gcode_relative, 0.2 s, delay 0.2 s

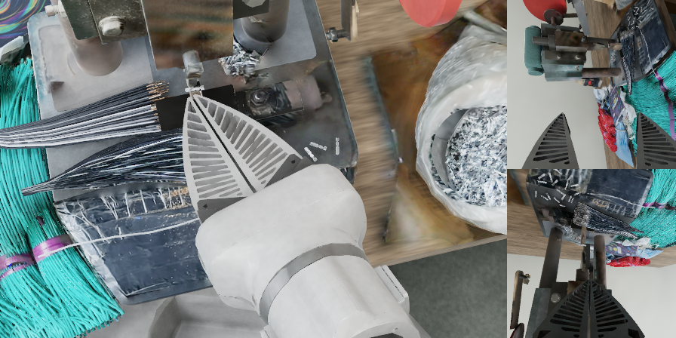R 529 51 200, 75 49 -45, -55 83 -1, 0. L 368 265 226, 94 0 -35, -35 1 -94, 119. Camera 301 -3 803, 30 2 -95, 10 -99 1

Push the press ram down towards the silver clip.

T1 G91 G1 X12.5 Y4.1 Z3.2 A0.3 B-0.6 C-0.1 S0.0
